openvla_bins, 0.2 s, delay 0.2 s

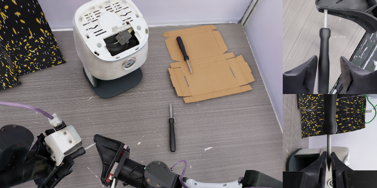R -114 123 689, -92 -38 14, 8 -51 -86, 6. L -182 163 639, 54 -3 84, 59 72 -35, 41. Camera 866, 7 -47 -88

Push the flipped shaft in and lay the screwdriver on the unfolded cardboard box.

171 137 148 98 158 144 0 128 121 119 134 131 125 118
